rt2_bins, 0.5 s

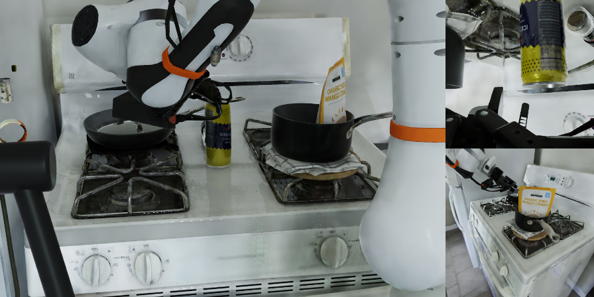R 618 184 164, 57 -62 -54, 72 69 -2, 84. Camera -509 361 494, 92 -18 -36, -20 -98 0

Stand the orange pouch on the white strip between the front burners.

0 126 129 133 131 132 129 1
